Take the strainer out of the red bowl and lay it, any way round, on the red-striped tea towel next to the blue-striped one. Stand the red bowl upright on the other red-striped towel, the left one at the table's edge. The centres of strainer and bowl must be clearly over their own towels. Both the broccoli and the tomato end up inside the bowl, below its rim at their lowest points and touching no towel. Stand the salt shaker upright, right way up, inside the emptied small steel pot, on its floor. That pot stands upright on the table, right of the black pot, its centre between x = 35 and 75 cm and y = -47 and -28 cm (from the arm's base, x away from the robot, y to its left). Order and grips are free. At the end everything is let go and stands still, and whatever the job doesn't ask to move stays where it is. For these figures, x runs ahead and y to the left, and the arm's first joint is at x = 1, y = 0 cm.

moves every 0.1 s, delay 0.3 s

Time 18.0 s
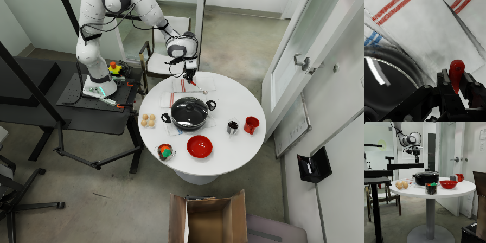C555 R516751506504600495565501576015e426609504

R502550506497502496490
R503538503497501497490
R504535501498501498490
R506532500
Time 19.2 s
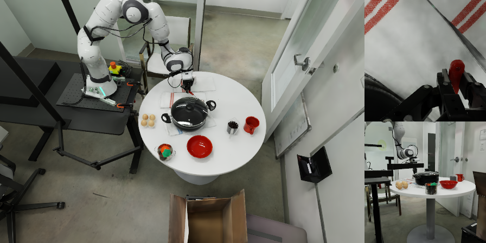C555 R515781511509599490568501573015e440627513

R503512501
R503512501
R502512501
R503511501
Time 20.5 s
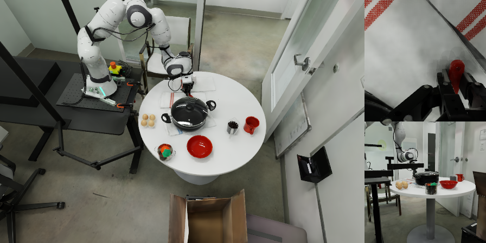C555 R515788511510599490568501573015e443633514

hold
hold
hold
hold
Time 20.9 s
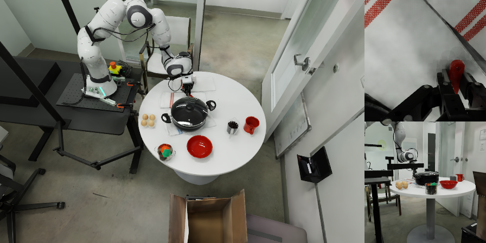C555 R515789511510599490568500573015e444634514

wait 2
R500498500500500500540
R500497500500500500540
R497484500500500500540
R494472500500500500540
R492455495500500500535
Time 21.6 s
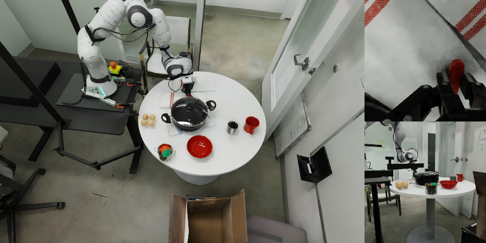C555 R516789511510599490568500573021e444634515

R487442491500501501527
R480432478500502504518
R474427468501502505508
R470427458501502506500
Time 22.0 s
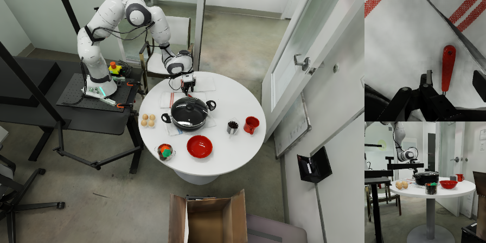C555 R518784511513599490568499573057e442630514

R467430452502501506500
R465436447502501507500
R464441445502501507500
R466451450502501506500
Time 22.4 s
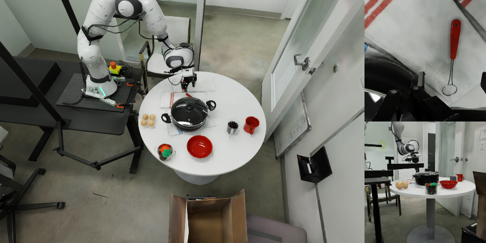C555 R517766502511599489572500570070e433617509

R467460456502500505500
R469468461502500505500
R474478476502499504500
R475482475502499504500
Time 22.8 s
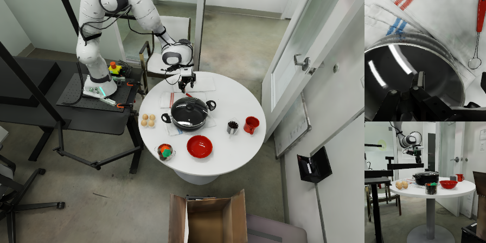C555 R512751486507599489574503567070e424607501

R476484471502499504500
R474483464503499504500
R478485472503499503500
R477486470503499503500
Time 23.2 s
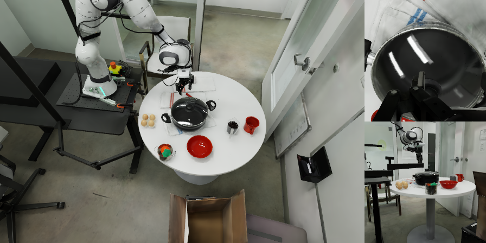C555 R508744475505599489576504565070e418603497

R477488470503500504500
R475489465503500504500
R479490475503499503500
R480491473504499503500
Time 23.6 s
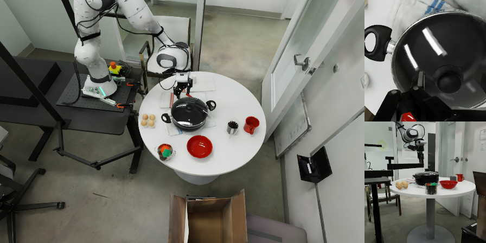C555 R504742463502599488577506564070e416601493

R480493471504500503500
R479494465504500503500
R483494473503500503500
R484495471503499503500
